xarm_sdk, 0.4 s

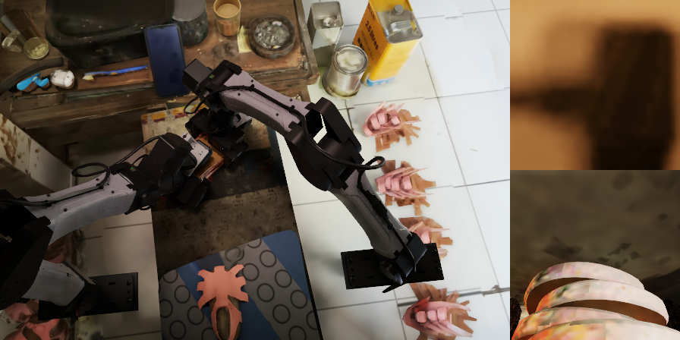R 305 41 15, -25 27 -93, -71 -70 -1, 93. L 248 93 17, 33 -31 -89, -68 -73 1, 87. Camera -48 -40 933, 31 -1 -95, -10 -100 -2
right.set_servo_cartesian([305.1, 41.0, 14.7, -179.4, 21.7, -45.0])
right.set_gripper_position(844)
left.set_servo_cartesian([248.3, 92.8, 16.6, 179.7, -26.8, -43.1])
left.set_gripper_position(786)

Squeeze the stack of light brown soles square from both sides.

right.set_servo_cartesian([303.0, 38.4, 13.5, -180.5, 21.7, -45.2])
right.set_gripper_position(850)
left.set_servo_cartesian([248.0, 92.5, 16.6, 179.5, -26.8, -43.1])
left.set_gripper_position(799)
